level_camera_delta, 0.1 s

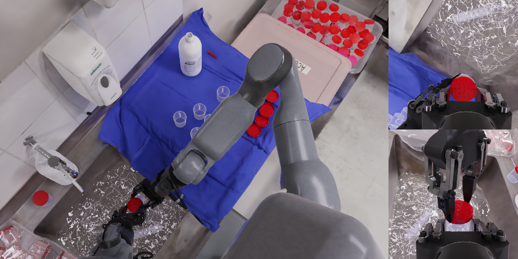R -196 1156 164, -59 77 -23, -70 -35 63, 46. L -196 1126 148, 5 85 52, -99 10 -7, 52. Camera 1498, 0 94 35, 100 0 0

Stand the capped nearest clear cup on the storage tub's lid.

R500500500500500500498 L502499502501516509459
